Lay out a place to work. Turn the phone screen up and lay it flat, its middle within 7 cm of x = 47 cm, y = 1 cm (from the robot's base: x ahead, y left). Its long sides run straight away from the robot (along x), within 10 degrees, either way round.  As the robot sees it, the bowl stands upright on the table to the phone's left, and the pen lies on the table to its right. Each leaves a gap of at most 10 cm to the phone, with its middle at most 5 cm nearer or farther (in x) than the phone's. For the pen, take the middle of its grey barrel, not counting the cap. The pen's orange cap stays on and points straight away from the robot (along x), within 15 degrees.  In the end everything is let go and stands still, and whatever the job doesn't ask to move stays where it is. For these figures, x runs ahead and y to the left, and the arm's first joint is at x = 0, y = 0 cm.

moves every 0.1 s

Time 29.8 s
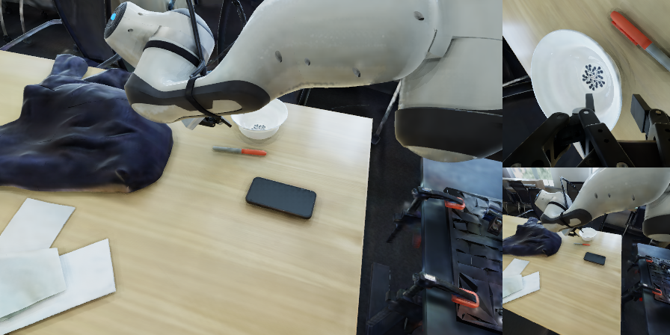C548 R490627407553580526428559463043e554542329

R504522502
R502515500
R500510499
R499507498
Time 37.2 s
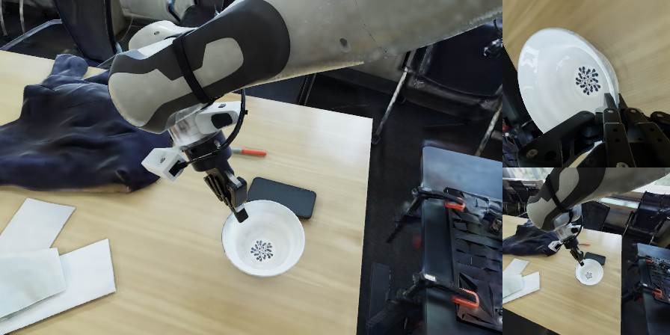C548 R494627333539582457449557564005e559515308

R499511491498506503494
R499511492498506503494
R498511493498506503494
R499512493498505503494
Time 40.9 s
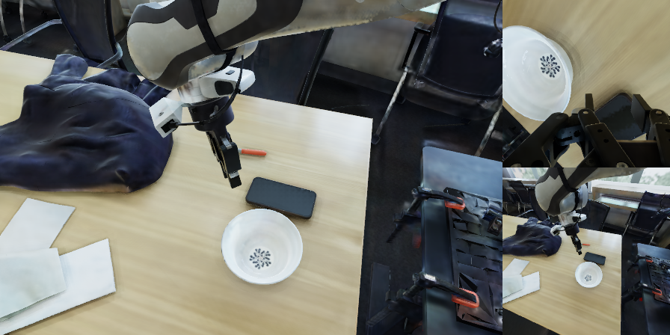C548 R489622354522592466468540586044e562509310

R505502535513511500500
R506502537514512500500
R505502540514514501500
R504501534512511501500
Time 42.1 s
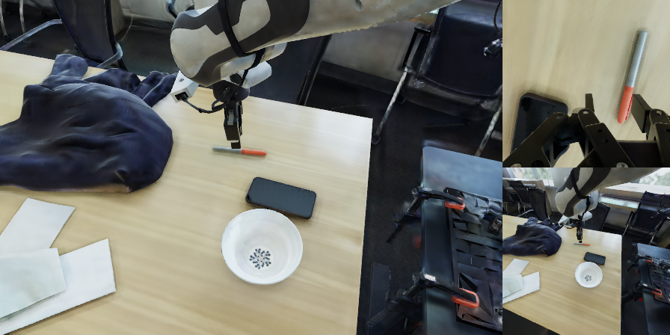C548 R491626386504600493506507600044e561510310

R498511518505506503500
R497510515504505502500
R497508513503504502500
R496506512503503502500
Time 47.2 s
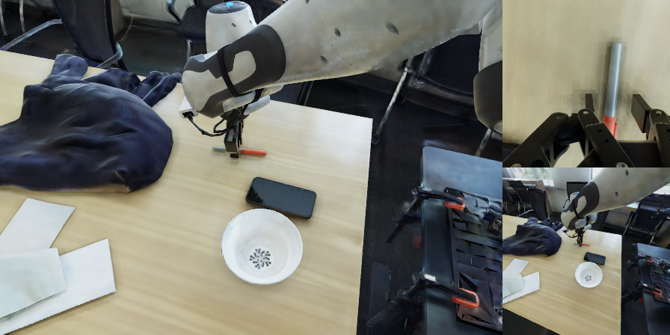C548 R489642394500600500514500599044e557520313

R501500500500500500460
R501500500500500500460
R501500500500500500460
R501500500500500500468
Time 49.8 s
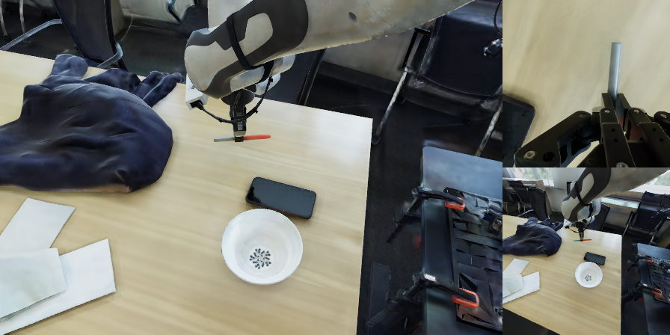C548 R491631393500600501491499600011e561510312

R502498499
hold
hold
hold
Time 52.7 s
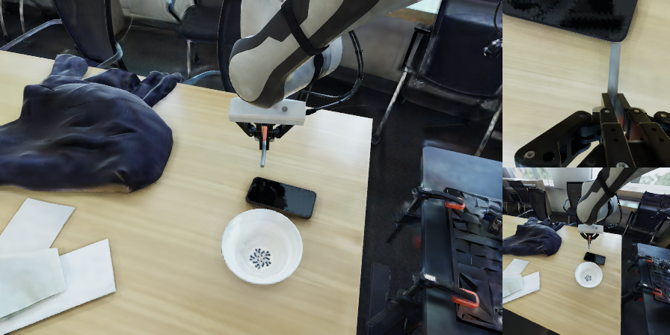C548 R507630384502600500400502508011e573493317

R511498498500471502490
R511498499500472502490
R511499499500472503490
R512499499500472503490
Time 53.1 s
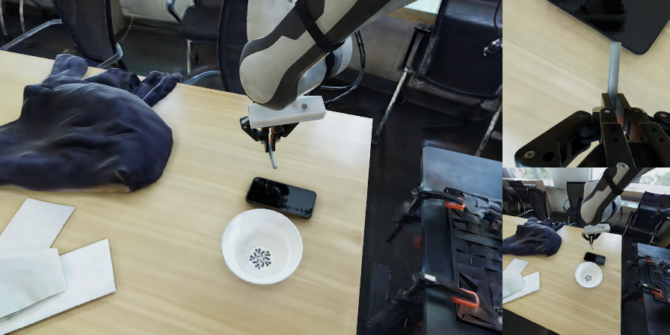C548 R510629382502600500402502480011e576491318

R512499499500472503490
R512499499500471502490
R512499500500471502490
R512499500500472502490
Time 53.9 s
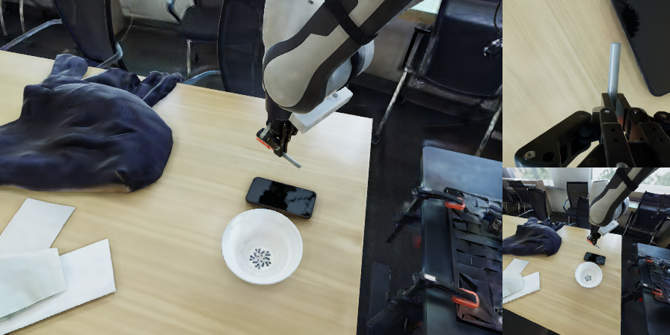C548 R516629379502600499428501430011e582486322

R512501500500472502490
R512503500500472502490
R512511501501472503490
R512517501501472503490
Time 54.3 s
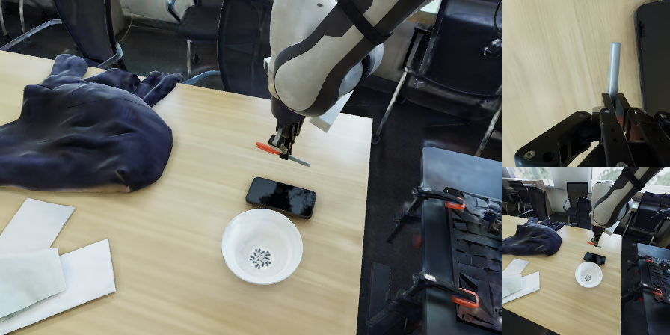C548 R519630377502600499451500413011e584484324

R510515503501480502490
R507517504501486502490
R504517506501491502490
R503519507501493502490
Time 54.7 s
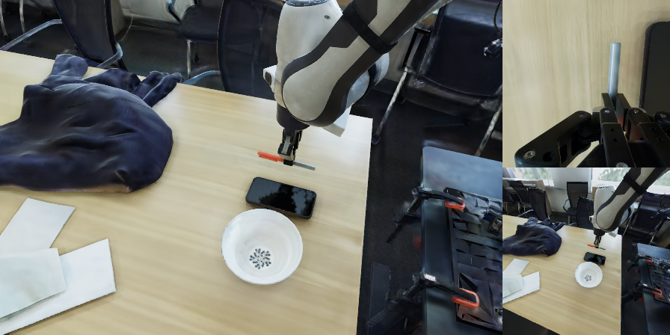C548 R521633375501600499464499407011e584485326

R502520508501495501490
R502520509501496501490
R501517509501498501490
R500516510
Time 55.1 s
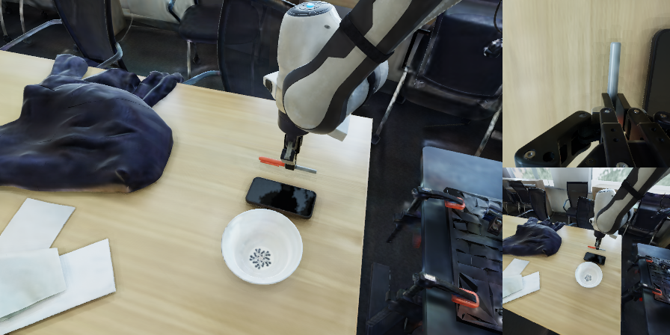C548 R522636375502600499468500405011e582486327

R499516510
R498517510
R497516510
R497514510
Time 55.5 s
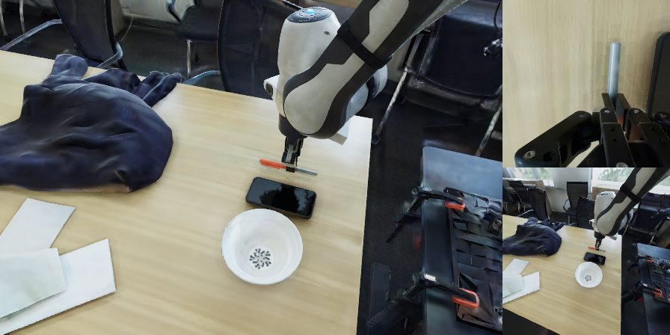C548 R523639375502600499468500405011e581487327

R496511510
R496509510
R495509510
R495508510501500503523
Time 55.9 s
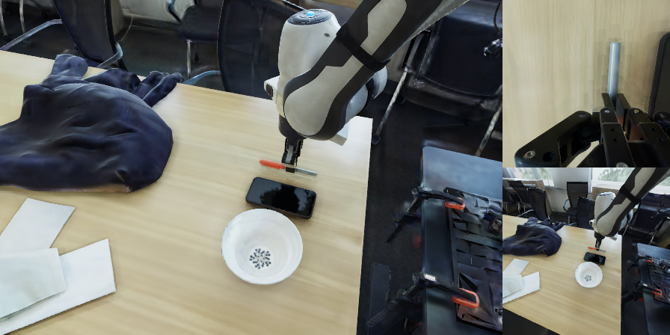C548 R522639376502600500468500405011e581488328

R496508508501500502522
R497506505500500501522
R498504502500500501514
R498501500500500500506
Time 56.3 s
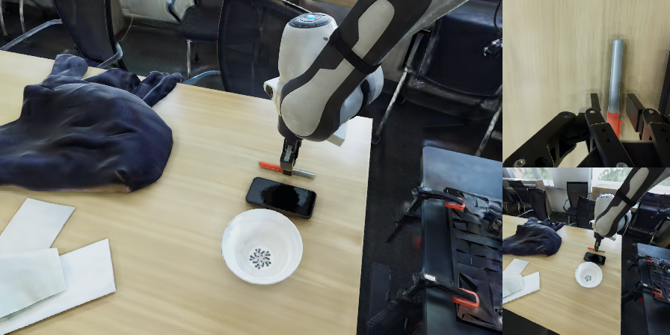C548 R522642378500600500468500405034e579489329

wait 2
R501499499
R501499499
R501499498
R501499498
R501499498
R501499499
R501499499
R501499499
R502499499
R502499499
R502499500
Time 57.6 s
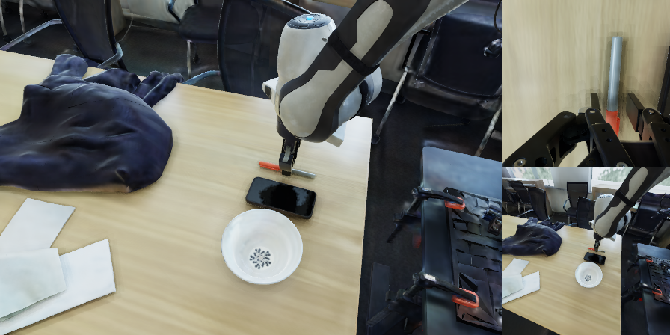C548 R521642377500600500469500405034e579489329

R502499500
R502499500
R501499500
R501499500
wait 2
R501484500
R501470500
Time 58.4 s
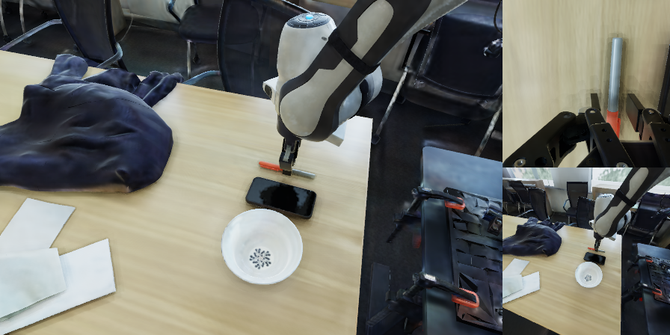C548 R521640378501600500468501405034e580488328

R501453499500500501540
R501442498500500501540
R503437496499500501540
R505437495499499501540
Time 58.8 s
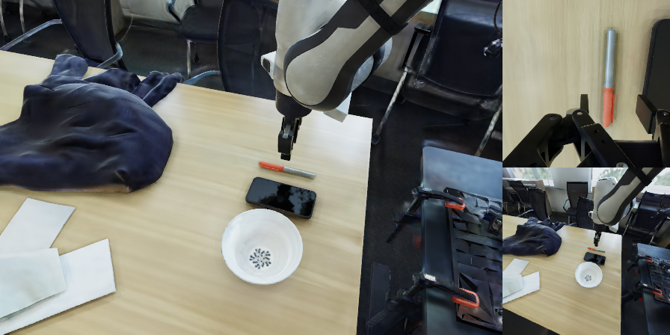C548 R520625379501600500468501405057e588482326

R506456495499499501535
R506475495500500501526
R506491496500500500518
R504500497501500500509
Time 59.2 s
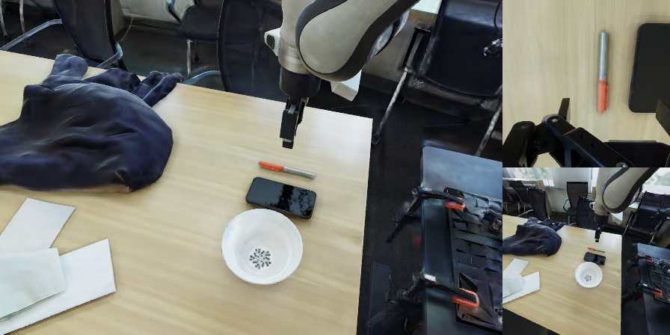C548 R521616378500600499468499405088e596477325

R502502498
hold
hold
R499499502
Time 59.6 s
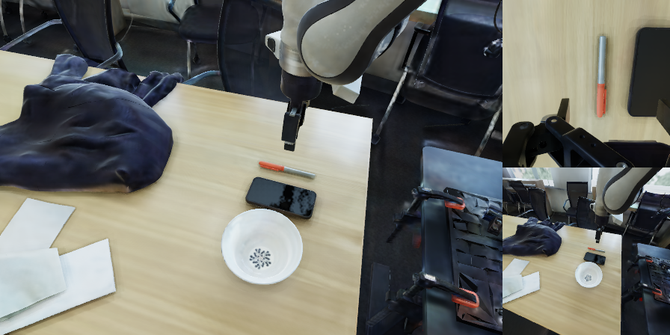C548 R522616377501600500468500405088e596477324

R499499502
R499499502
hold
hold
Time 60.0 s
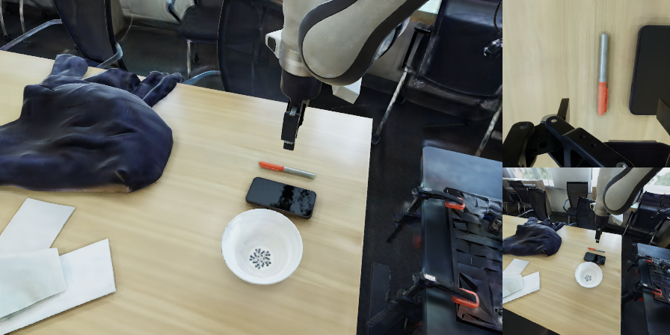C548 R522616377500600500468500405088e596477324

hold
hold
hold
hold
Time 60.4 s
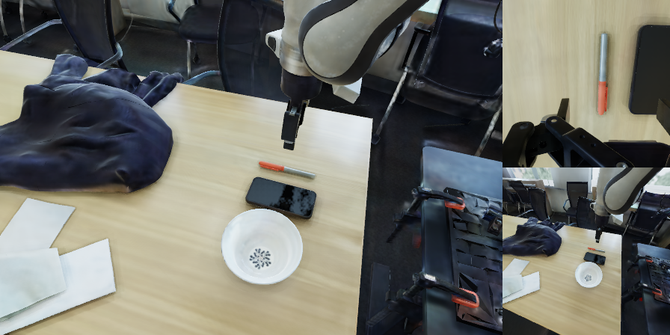C548 R522616377500600500468500405088e596476324

hold
hold
hold
hold
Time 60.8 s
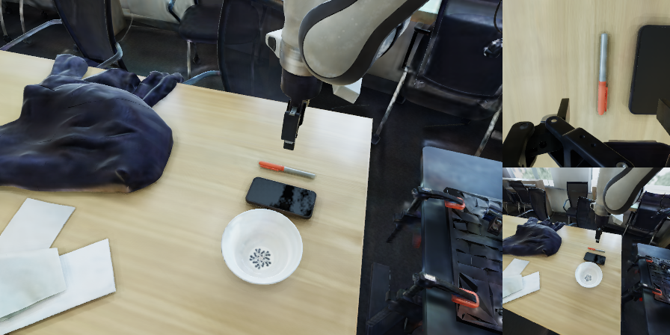C548 R522616377500600500468500405088e596476324

hold
hold
hold
hold
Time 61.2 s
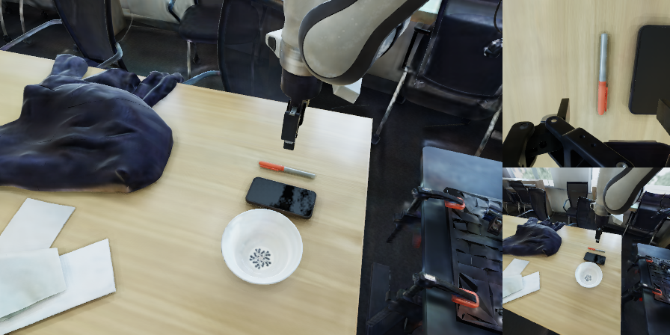C548 R522616377500600500468500405088e596476324

done
